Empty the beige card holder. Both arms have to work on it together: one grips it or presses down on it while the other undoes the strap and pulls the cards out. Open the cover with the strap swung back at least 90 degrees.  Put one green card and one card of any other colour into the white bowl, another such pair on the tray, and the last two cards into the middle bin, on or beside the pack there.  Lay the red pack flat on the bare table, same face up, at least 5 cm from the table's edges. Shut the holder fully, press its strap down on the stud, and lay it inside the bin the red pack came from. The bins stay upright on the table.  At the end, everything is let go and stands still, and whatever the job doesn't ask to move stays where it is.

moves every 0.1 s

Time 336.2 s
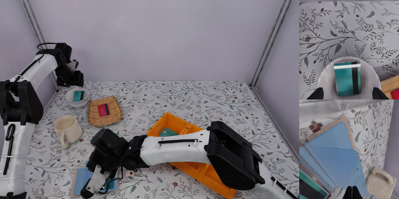C540 R442653339427566518435425514000 L405639444500590544600501497064

hold
hold
hold
R496500501 L508498486498500497495
R491500501 L516496474497500495495
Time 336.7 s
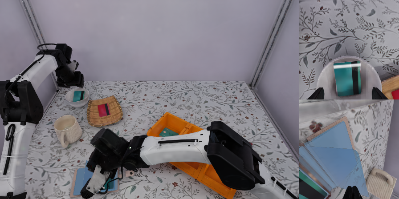C540 R442652339427566518435425514000 L405642442500591541600501497061

R487500501 L523493463496500492495
R485507501 L529474464501500490494
R487521499 L533460470506500488495
R490531497498500495500 L533460471507500488495
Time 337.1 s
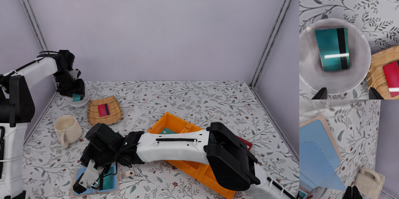C540 R437648341424563519438422512000 L411642429506594533600495496054

R491534495498500495500 L531469469505499487494
R491531495498500496500 L530477466502499487494
R491528495499500497500 L529482465501499487494
R493530496 L528482463500499487494
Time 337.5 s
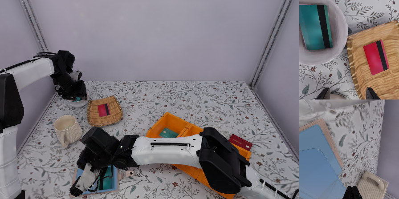C540 R433651340425563519438422512000 L419639417514594531599486497046

R495532497498500498500 L527482461500499486494
R497533497 L525482461500499486495
R498534497498501498500 L523484460500499486494
R498535497 L522486458499500485494
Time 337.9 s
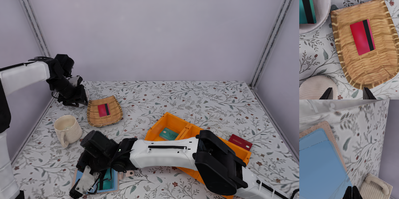C540 R433655340425564518437423512000 L424637404523593527597476498038

R497532498499501500500 L521488458499500485495
R497526498 L519490457498500485494
R497522497 L518491456498500485494
R499521497 L517492455498500485495
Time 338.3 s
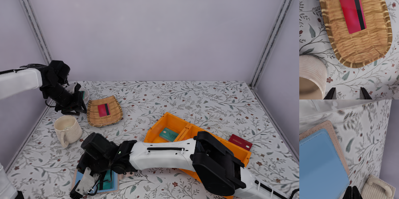C540 R432657340424563519438422511000 L428636390533592523594466499030

R499522497 L516494454498501484494
R500523496 L516494453497501484494
R500523496 L516495454497501484495
R501519496 L516496454497501484494
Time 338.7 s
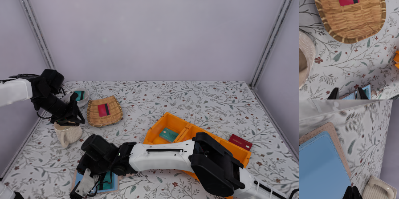C540 R431659339424562519439422512000 L430636376543588519590456500022

R502509498 L515497453496501483494
R502498499 L514497453496501484500
R504493500 L512499453496501484494
R506488500499500498500 L510501452495501484495
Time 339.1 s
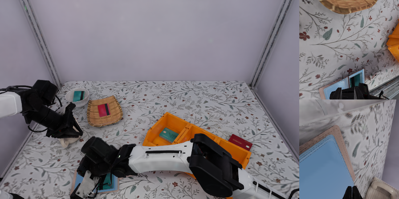C540 R431660339424563519439422512000 L433637362553584514584446501014

R507485500 L508503456495501485500
R510479500499500496500 L502505457495500485500
R513472501498500495500 L498508457495500485500
R514469501498500495500 L496509460495500486500
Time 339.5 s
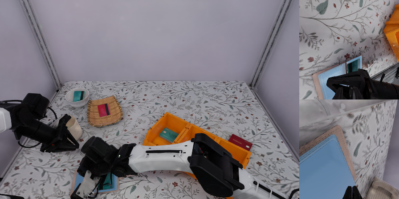C540 R432660339426565518437424513000 L432639350561578512578438504013

R512470501499500496500 L495510459495501486500
R507470500 L494511461495502487500
R504469501 L494512461495503488500
R503469501 L498507469496503490500
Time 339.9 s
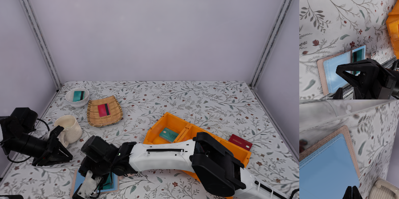C540 R434660338428567518434426514000 L428643341567574510574433507013

R503470502 L500505472497504490500
R503469502 L501503475497503490500
R501470502 L500505475497502491500
R498473502501499504500 L501504475497502491500
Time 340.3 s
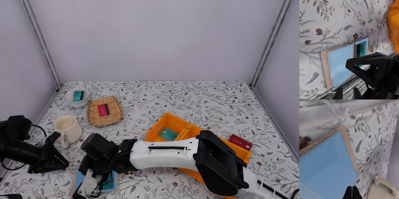C540 R435656338429568517433427514000 L426645336570571508571430506013

R497481503501499504500 L502503478497502492500
R498493503 L502501480497501492500
R499503503 L503501481497501492500
R499505503 L504502481496501492500
